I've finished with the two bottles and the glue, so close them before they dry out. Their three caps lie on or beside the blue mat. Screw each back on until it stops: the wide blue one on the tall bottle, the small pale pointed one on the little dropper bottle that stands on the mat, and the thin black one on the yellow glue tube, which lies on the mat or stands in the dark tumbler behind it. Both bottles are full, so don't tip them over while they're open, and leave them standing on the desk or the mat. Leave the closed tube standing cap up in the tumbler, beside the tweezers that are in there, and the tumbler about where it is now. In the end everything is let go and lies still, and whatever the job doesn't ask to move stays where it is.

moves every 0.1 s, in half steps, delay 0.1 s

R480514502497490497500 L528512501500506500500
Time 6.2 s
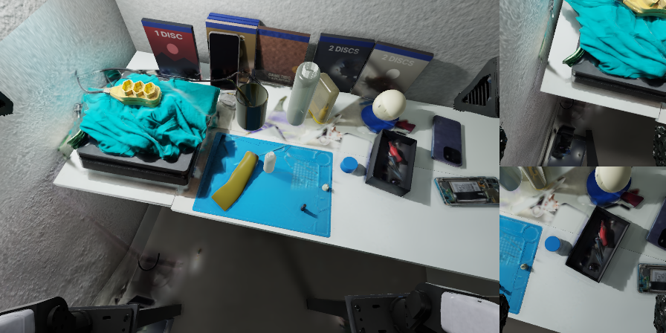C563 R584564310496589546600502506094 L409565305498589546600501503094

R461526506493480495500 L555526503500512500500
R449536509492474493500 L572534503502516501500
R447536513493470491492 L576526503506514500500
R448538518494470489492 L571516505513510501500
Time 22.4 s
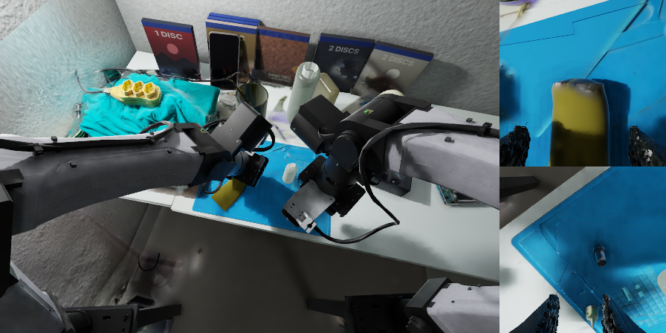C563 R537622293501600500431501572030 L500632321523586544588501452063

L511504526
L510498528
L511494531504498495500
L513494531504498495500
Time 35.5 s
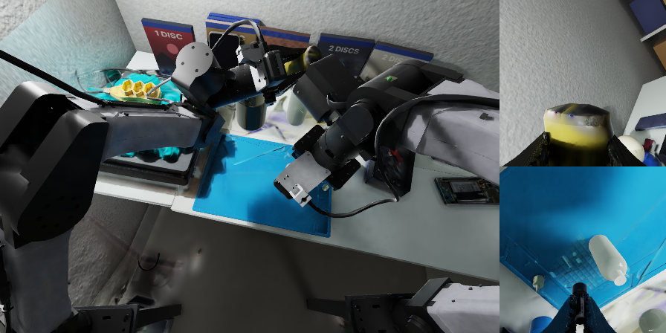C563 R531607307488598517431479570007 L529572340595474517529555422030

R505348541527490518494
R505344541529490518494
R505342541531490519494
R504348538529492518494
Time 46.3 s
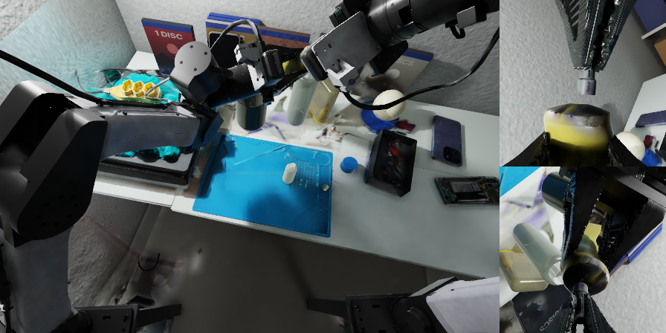C563 R530564335463578550438439550007 L528572341595475518529555421030

R503504497 L500496500
R503502497 L496500505
L496500505
R501510498496504500494 L496500505
R498516499493508501494 L497500503
R497524501490510503494 L497500503
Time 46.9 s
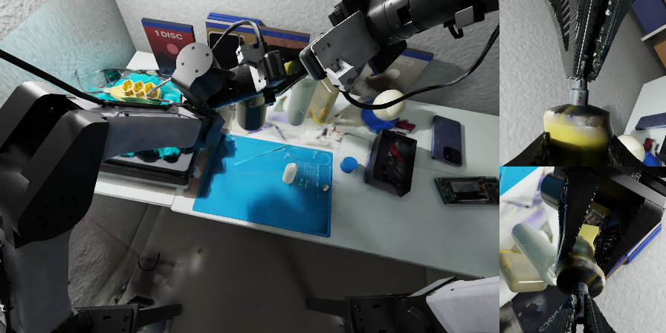C563 R529564335463578550439439550007 L529572340595474518529555422030

R499530502490512504494 L497500503
R497536503488510504494 L497500503
R497536503481528514494 L497498503
R497532501473544524494 L497494501
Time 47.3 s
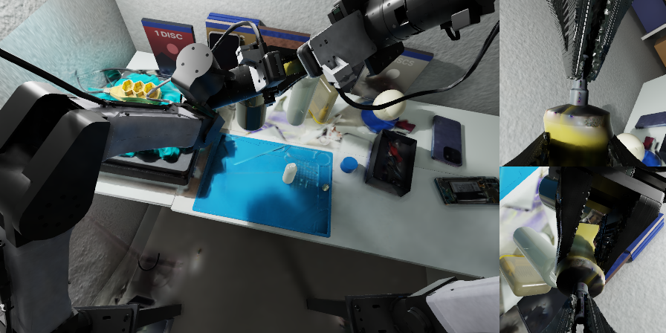C563 R529565336463578550446438556007 L528573340595475518529555422030

R498530499465556533494 L498494499
R499528497462564536494 L499492497
R498528499461566538494 L499492497
R498530499460568540494 L501492498
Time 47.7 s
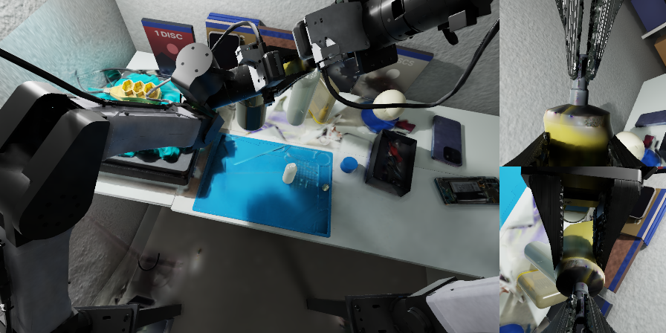C563 R529565336462578550471439573007 L528573341595475518530555422030

R498530499460570540494 L499492497
R498530499459570542494 L501492498
R497530501459570542494 L501492498
R497530501459570542494 L501492498
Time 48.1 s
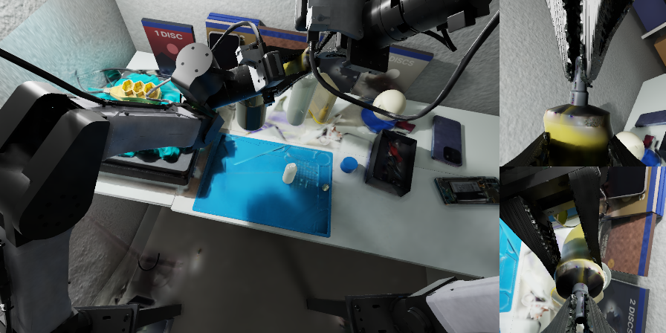C563 R529566336462578550510450586007 L528573341595475518529555422030

R497530501459570542494 L499492497
R497530501459570542494 L499492497
R497530501459570542494 L501494498
R498530504459570542494 L501494498
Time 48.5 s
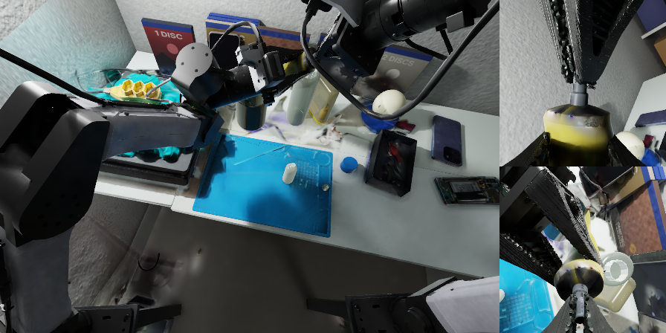C563 R529566336462578550548470583007 L528573341595475518529555422030

R499528502459570542494 L501494498
R499530502457570541494 L501494498
R498530504457572541494 L501494498
R498530504457572541494 L501494498
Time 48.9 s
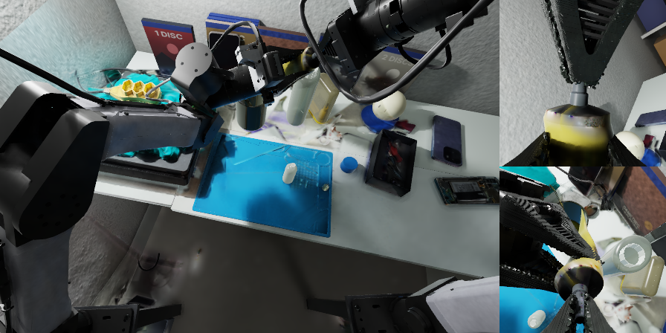C563 R529566336462578550576496565007 L528573341595475518529555422030

R499530502457572541494 L501494498
R500530504459572542494 L501494498
R501528503459572542494 L501494498
R501528503457572541494 L501494498
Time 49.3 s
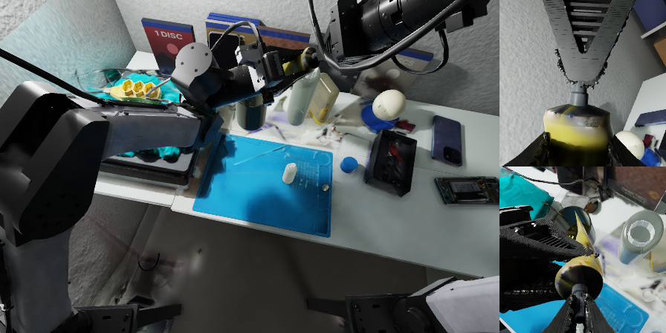C563 R529566336462578550591522535007 L528573341595475518529554421030

R500500500500500500494 L501492498
R500500500500500500494 L501494498
R500502500502494496494 L500492500
L500494500
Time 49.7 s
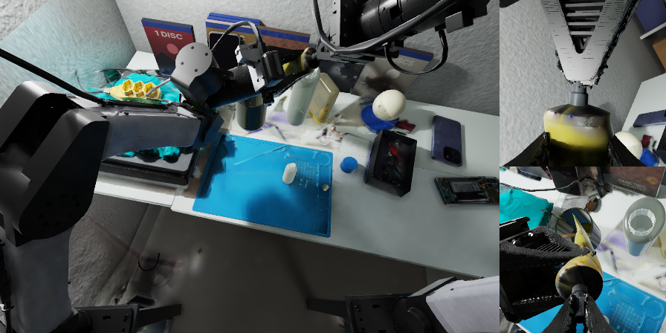C563 R529566336462578550592530523007 L528573341595475518529554421030

L500494500
R500508500498502499494 L501494498
R500516500496504500494 L501494498
R499522502493508501494 L501494498
R499528502490510503494 L501494498
R499534502488512504494 L500494500
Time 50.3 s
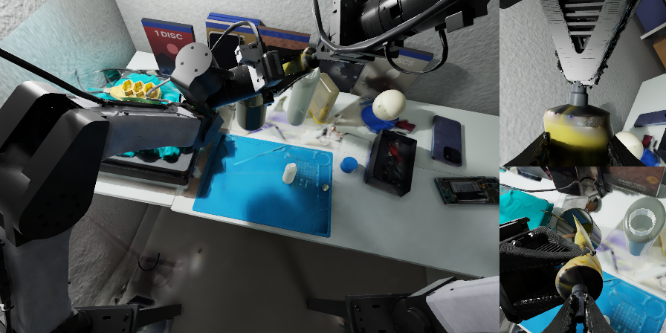C563 R529566336462578550592531522007 L528573341595475518529554421030

R497536501488512504494 L500494500
R500500500500500500494 L501494498
L501494498
L501494498
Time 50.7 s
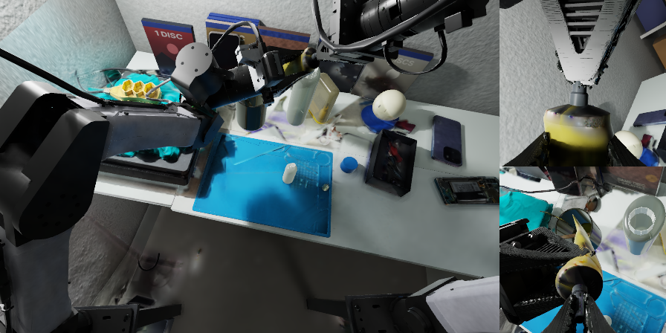C563 R529566336462578550593531521007 L528573341595475518529554421030

L501494498
R502494501502500501494 L498504504498498499490
R503488499 L496516509495498502490
R503490499 L497524514491496505490
R501492498 L496532516489496506490
R501494498 L496534516489496506490
R501494498 L496534516489496506490
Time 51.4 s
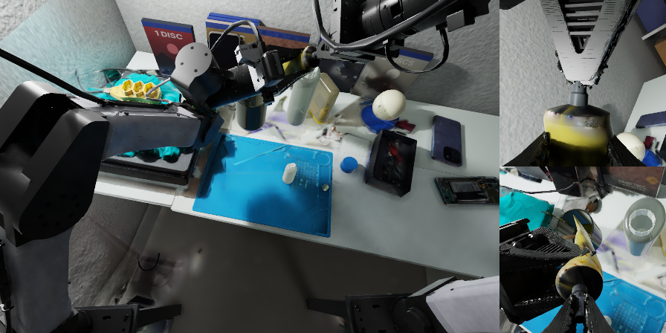C563 R528565336462578550592531522007 L528572341595475518530555422030

R501494498 L498520510492498503535
R501494498 L501508503497500501535
R501494498 L473508498497500501531
R502490496 L442530505486498507500
R502488496 L415550508479498513505
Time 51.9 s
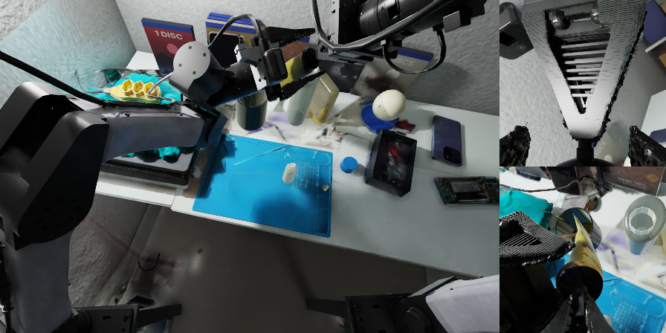C563 R528566336462578549593531521007 L528563335593465513533562428066

R501488498 L400566513474498517500
R499488497 L419578525466498519500
R499488497516480487494 L419582523462500519500
R501488498526458474494 L420582517460502518500
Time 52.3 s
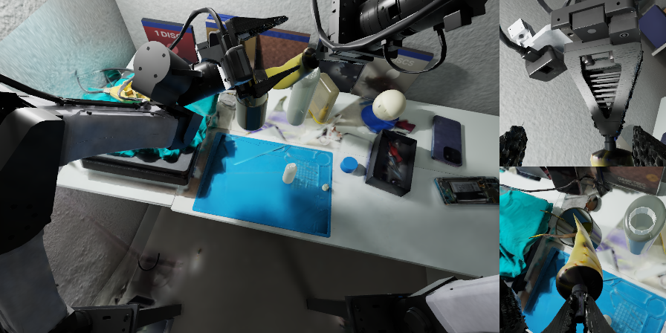C563 R528566336462578549593531522007 L515559333592463512535565433069

R503490499533444462494 L412582514458502519500
R493494501530450465494 L402576518458500518500
R483498506524460469494 L401572516458502518500
R477500510518470473494 L405574515456502517500
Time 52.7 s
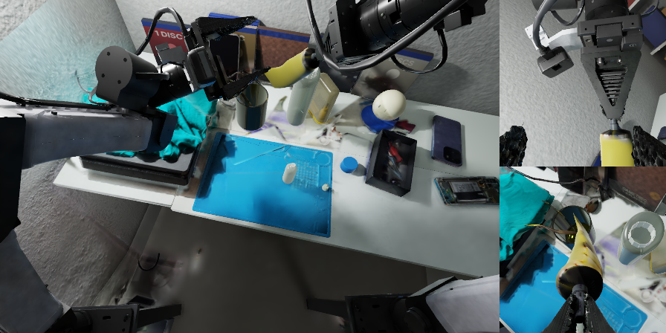C563 R528566336462578550588515545007 L502558331593464512535567434069

R465508516514474471494 L434578519455504516500
R464524520511476468494 L462582524455504514500
R464534520509478463494 L481582525455502514500
R466534521509478463494 L484584528456500512500
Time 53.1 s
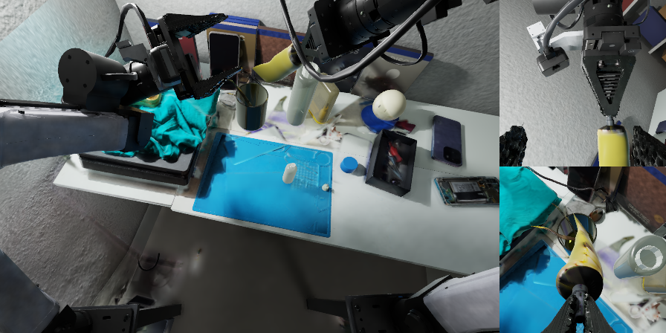C563 R522565338464579550584503555007 L495557330593465512533567434069

R481524516508484471494 L486584529456500512500
R485520516507486473494 L487582531456500512500
R488520513507488473494 L490572530459498511500
R481520514507486473494 L492560531466498510500
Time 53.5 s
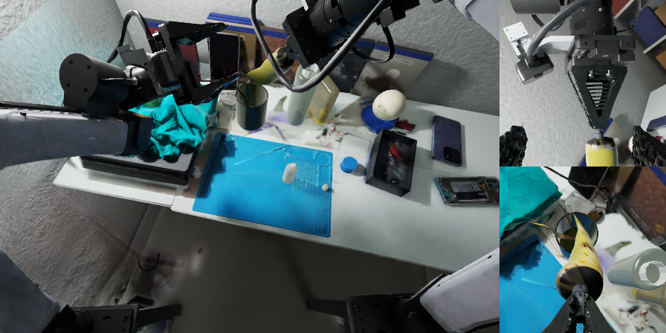C563 R516568340470581551578491561007 L493561330594468513532564430069

R485522509503488477494 L499552528470498509500
R492522510502490479494 L504542523475500507500
R494520509504492480494 L505538519480500507500
R492520510504492480494 L505530515485500505500
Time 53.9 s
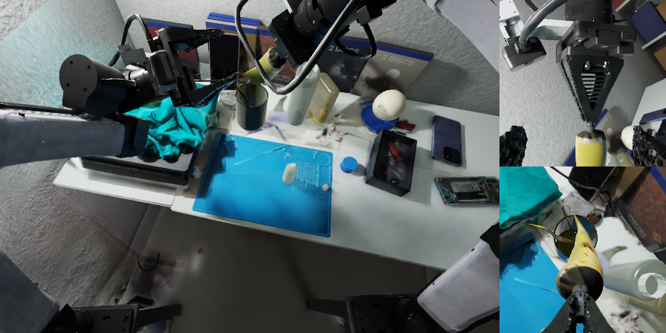C563 R514569341473582551575484565007 L493564331594471516531559425069

R486520507504490480494 L504526512488500504500
R487522510504490480494 L503518508492500503500
R492522510503492482494 L500508504
R497518507502494486494
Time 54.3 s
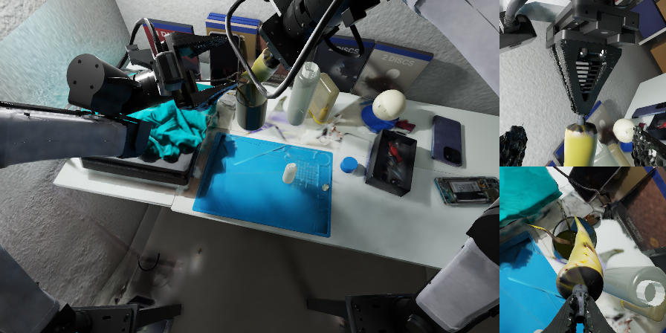C563 R511570342476582551571479567007 L493568333595474517529554421069

R501514507500496489494
R502514505500496489494 L501496498
R503514503499496491494 L501496498
R503516503499498491494 L501496498
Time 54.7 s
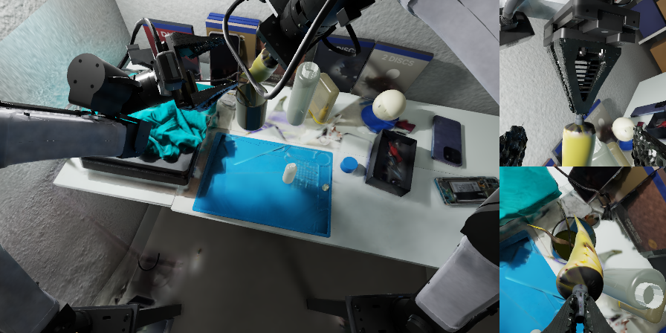C563 R511570342476583551570478568007 L493568333595474518529554421069

R501516503499498491494 L501496498
R501512503500498494494 L501496498
R500506500
hold
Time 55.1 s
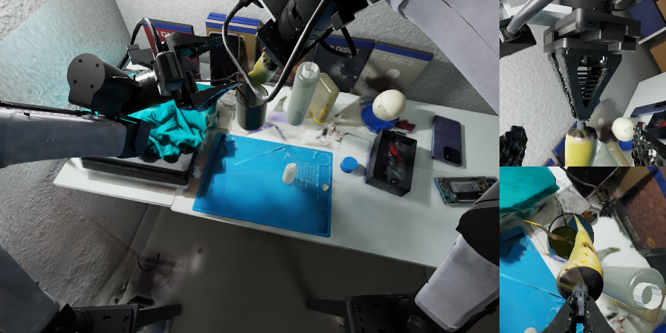C563 R511572343479583551569476569007 L493568333595474517529554421069

hold
hold
hold
hold
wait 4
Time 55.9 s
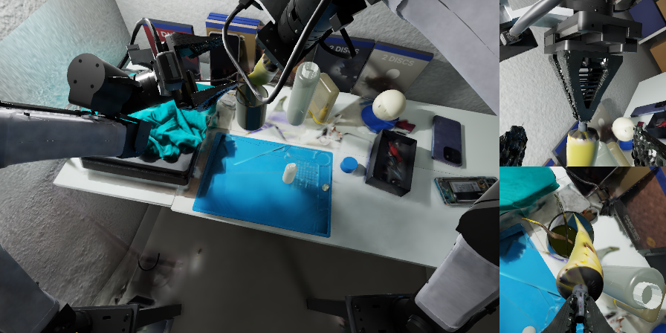C563 R511572342479584551568475569007 L493568333595474517529554421069

hold
R499496502
R499496502
R499496502
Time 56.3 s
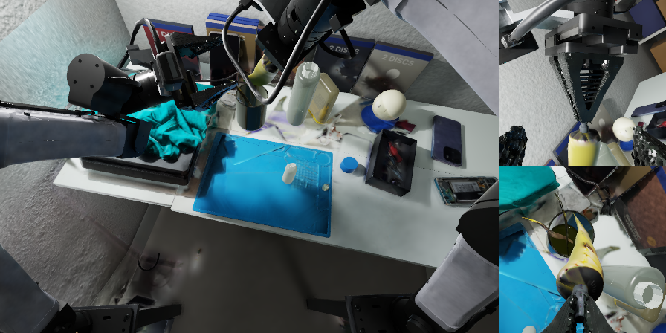C563 R511573342480584550568475569007 L493568333595474517529555422069

R499496502
R499496502
R499496502
R500496500
R498498504 L498500495498498499500
R498500506499502502494 L496500490496494498500
R498502506 L496500488494494498500
R497506507 L493496486494492498500
R496512509498502499494 L490482483495488496500
R496512509 L492476484498488495500
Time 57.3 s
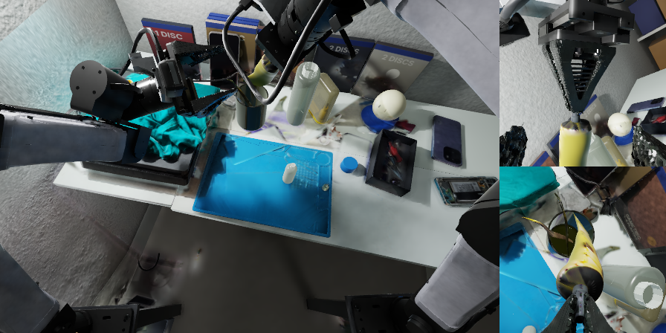C563 R511573342480584550568475569007 L493571332595475519530552420069

R495518511496502498494 L490470481498488495500
R495522513 L494474483495488496500
R495524513 L495480485495490496500
R495524513494502498494 L496482483493488497500
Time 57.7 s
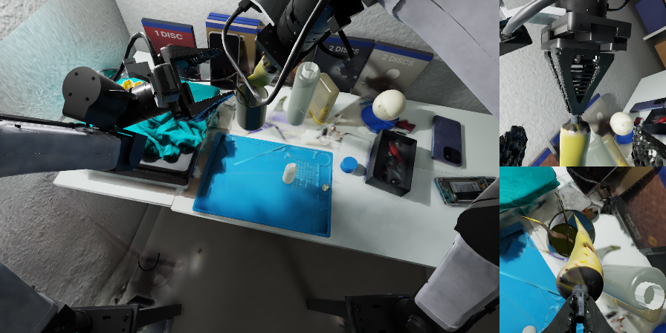C563 R511574343480584550568475569007 L491570329594475523533551421069

R494528515494502498494 L493482484491488496500
R494526515 L494482483493488497500
R494524515 L493480484493488497500
R495520513496502498494 L493484484491488496500
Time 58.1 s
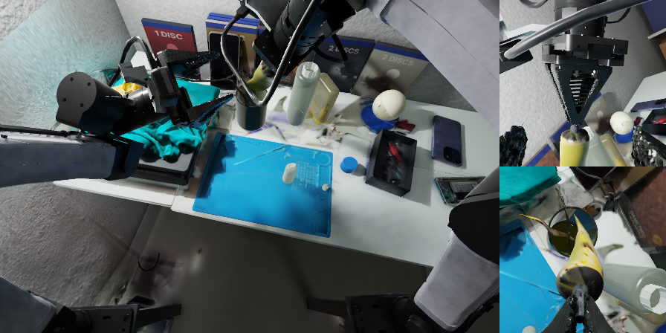C563 R511577343481586548568476570007 L491570328593475527536549421069

R495518513 L495488485491488496500
R492524514 L497488486493490497500
R494526515494502498494 L496488488494490498500
R494526515 L495486487494490498500
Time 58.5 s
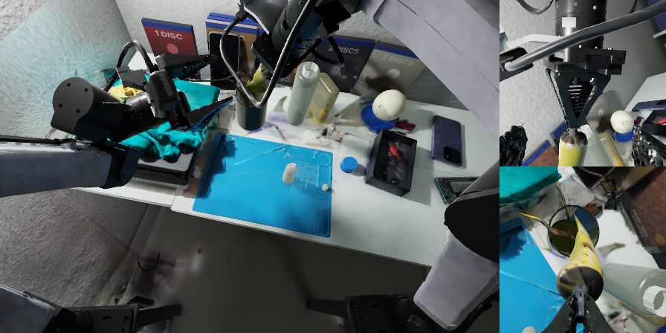C563 R511578344482586547567476570007 L490570326592475530539546420069

R493528517 L493486486494490498500
R492524514496502498494 L495484485494490498500
R492524514496502498494 L495486485494490498500
R491528516494502498494 L495488485493490497500
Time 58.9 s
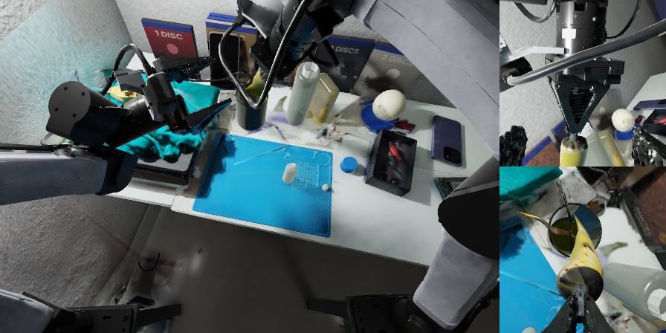C563 R510581344483587546567476570007 L490570325591475534541545421069

R493528517494502498494 L493490484493490497500
R493524517 L493490486493490497500
R495520513496502498494 L493488484494492498500
R495518513 L493488484494492498500
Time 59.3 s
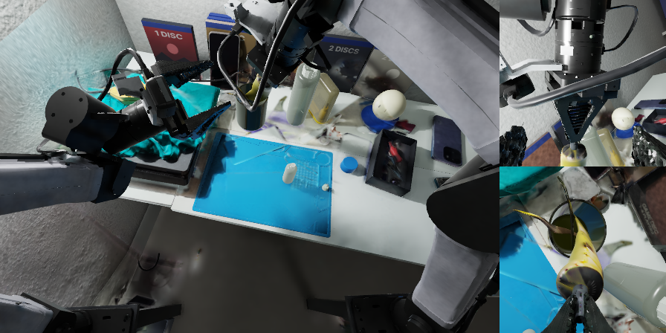C563 R509584345484589544567477571007 L489570323590476537544542421069

R494522515496502498494 L493488484494492498500
R493524517 L493490484494490498500
R491526516494502498494 L493490484494490498500
R494526515 L493490484494490498500
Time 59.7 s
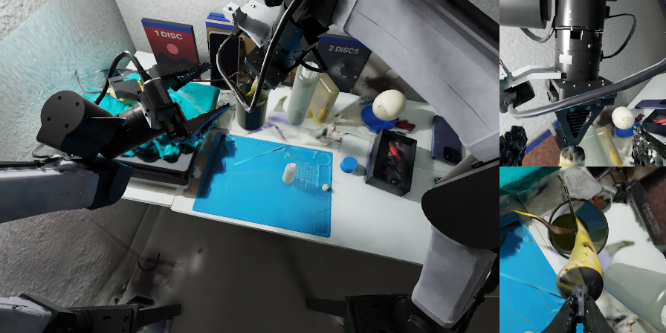C563 R509587346485589543567477571007 L489570321589476540546540421069

R495526513494502498494 L493490484494490498500
R496526509494502498494 L493490484494490500500
R496526509494502498494 L493492484494492500500
R495528511494502498494 L493492484494492498500
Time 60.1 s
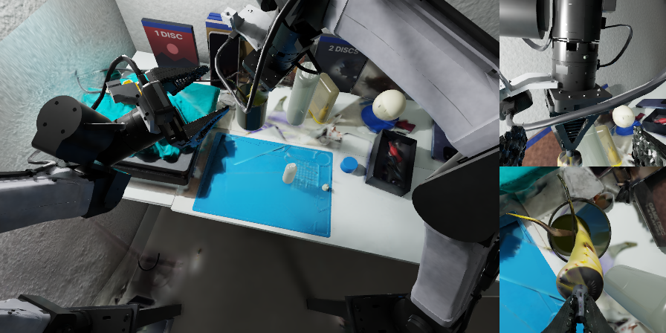C563 R508589347486590542566477571007 L488570320588477542548539421069

R495528511494502498494 L493494484494490498500
R495530511494502498494 L493496484493490497500
R495530511493502497494 L492492484494490498500
R495530511493502497494 L492490484494490498500
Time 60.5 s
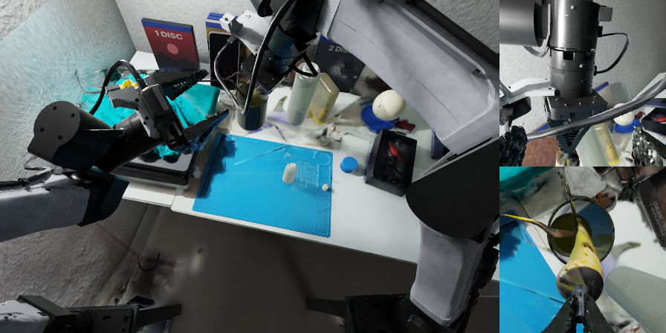C563 R508592348487590540566478572007 L488570319587478545550537422069

R496530509493502497494 L492492484494492498500
R500524504493502497494 L493492486496494498500
R501514503 L493494491496494498500
R501510503 L495494491
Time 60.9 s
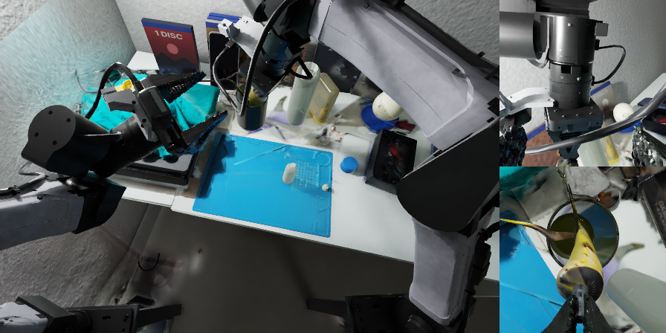C563 R507595349488591539566478572007 L488570317585478547552535422069

R499510502 L495494491
R502512501 L496492490
R502514501 L496490490
R503512499 L497490490
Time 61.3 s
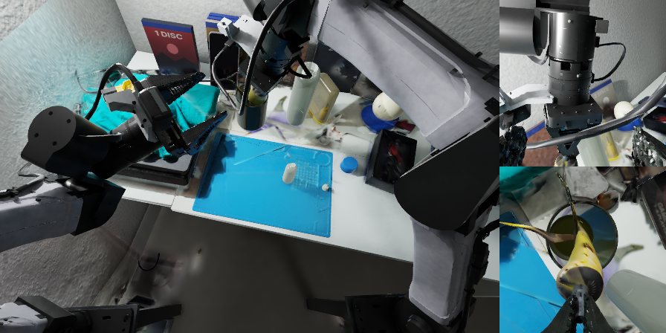C563 R507595349488591539566478572007 L487570317585479549553534422069

R503508499 L497496497
R503504497
R503500497 L499506502
R503500497
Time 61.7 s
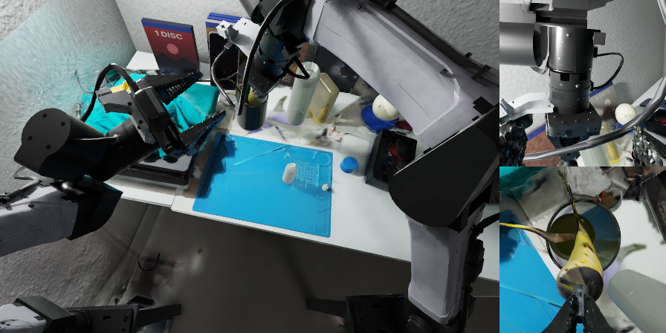C563 R507596349488592538566478572007 L487569316584478549554534423069

hold
hold
hold
hold
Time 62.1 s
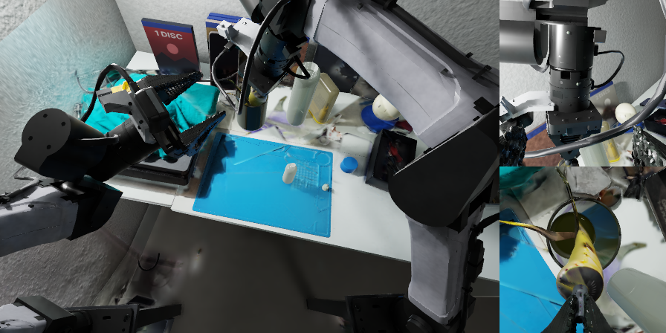C563 R507596349489592538566479572007 L487569316584478549554534423069

R502502501500500500532
R502502501500500500532
R502502501500500500522
hold
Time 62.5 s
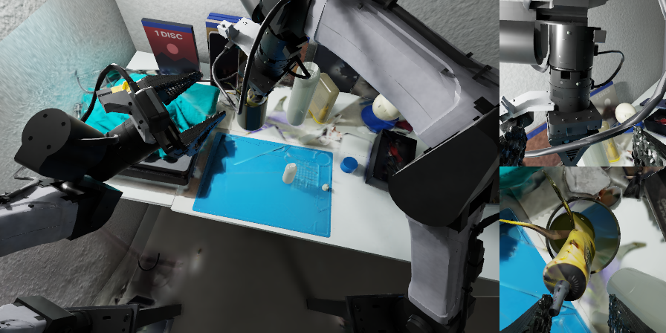C563 R507596349489592538566479572038 L487569316584478549554534423069

hold
hold
R503484493 L517522485494490500500
R504468484 L531542472486480497500
R506460481 L538548466484476496500
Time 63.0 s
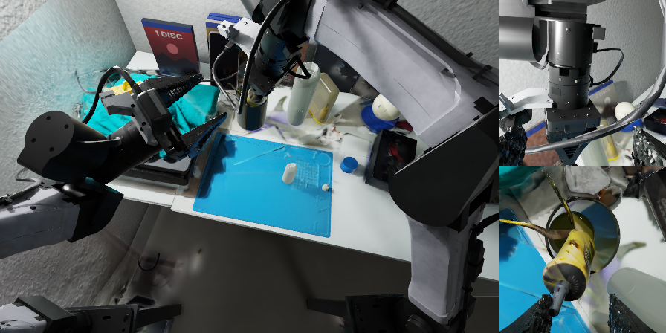C563 R507595349489592537566479572038 L490573314584481552555530422069

R511448472501496498500 L531538472487466495500
R515446463499492497500 L523530481490458492500
R517446457499490497500 L517526485492458493500
R526462452498480495500 L516532487490456492500
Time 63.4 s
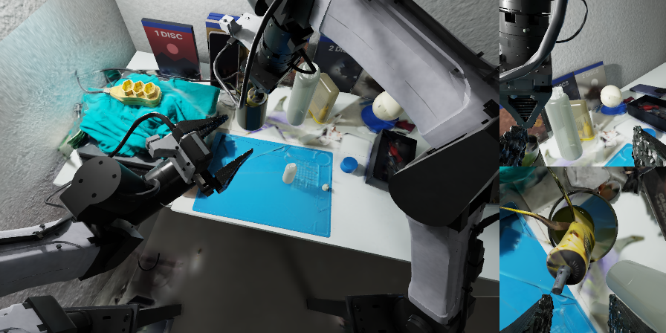C563 R509593346490593535566480572038 L499583305578488561562523425069

R534476449498468495500 L515538489489452491500
R536486450498464495500 L516536487489456491500
R532494459501460498500 L515536484487454488500
R525500469504458500500 L512534486488452487500
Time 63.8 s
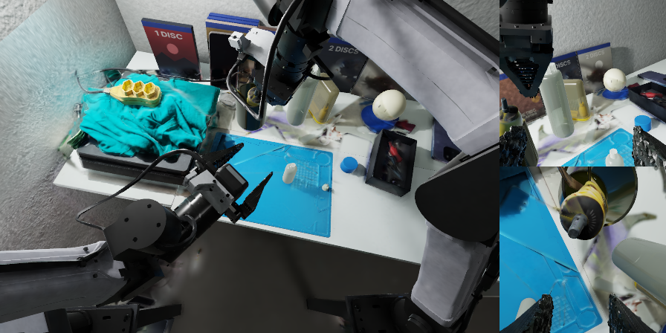C563 R515594339493596528557481580038 L505591300569494572572520433069

R518500471504460502500 L514526486488456482500
R518498473506458502500 L520520489489456480500
R518500473506456502500 L524516488486454475500
R518498473506458502500 L526518485487458478500
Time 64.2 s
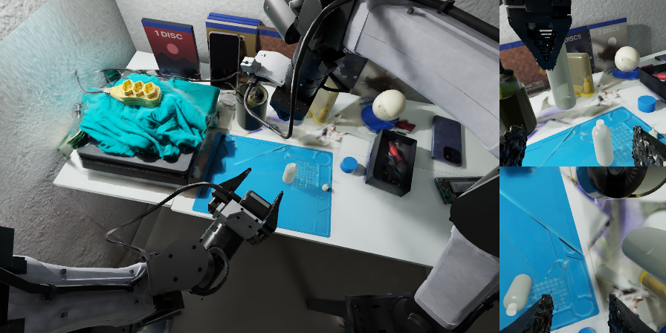C563 R522601333493597521541483590038 L510601294553501585584515447069

R518500471504456502500 L526530478485458479500
R519504469504454502500 L524540477482456482500
R519504469502456501500 L526544478482460486500
R525510465501452498500 L513536488486470492500
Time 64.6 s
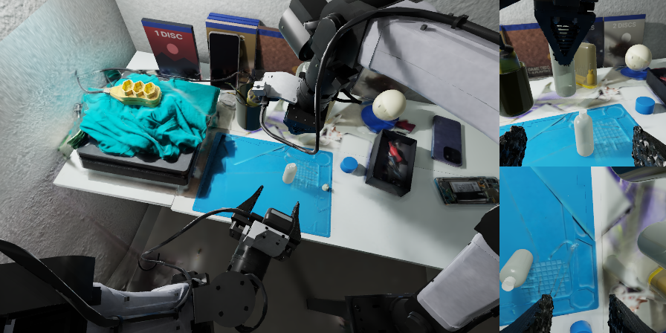C563 R526605329493598517527486595038 L516605289540502591591506459069

R528516462501448498500 L497528501491480496500
R537524452497444497500 L491520507496486500500
R537526450497442497500 L498514504497492501500
R537526452497440497500 L503512503
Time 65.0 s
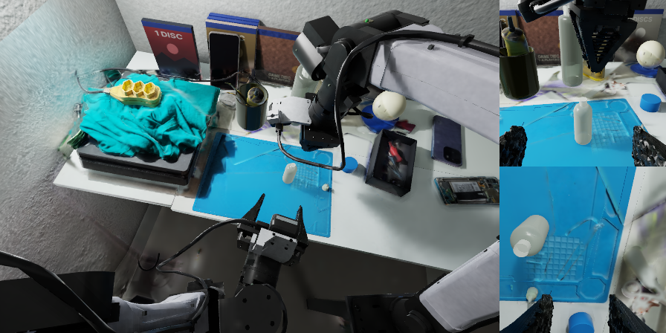C563 R535613321495600509503492600038 L516607288531505595595502469069

R537528452497438497500 L506512502
R522512468500452500500 L506510500
R519510469502456501500 L506506500
R518508473501458503500
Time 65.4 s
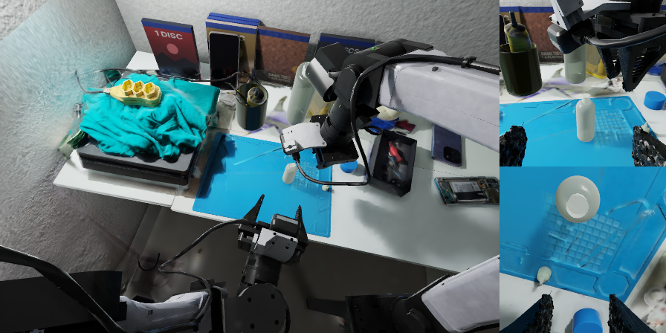C563 R540619316498600504481496598038 L516609289530506595595502470069

R522512466500460500500
R514504476499470502500
R511502479501472503500
R510500480502474501500
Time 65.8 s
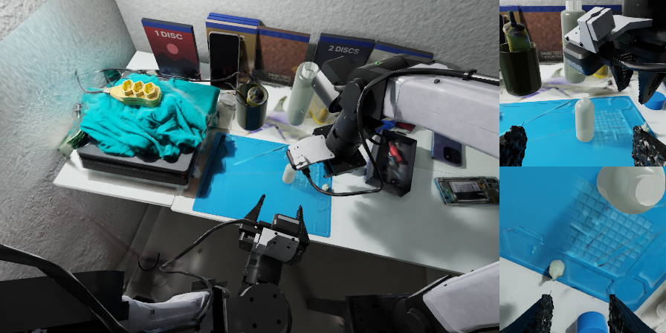C563 R544622313499600501469499595038 L517609289530506595595502470069

R513502477500476500500
R512500481500478500500
R511498483502480501500
R511498483502482501500
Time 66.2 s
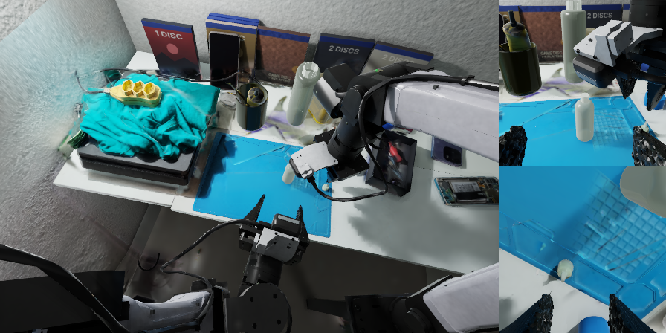C563 R546625311500600499461501592038 L517609289530506595595502470069

R512498481502482501500
R513496484503482499500
R510494487503486499500
R506490490504488500500
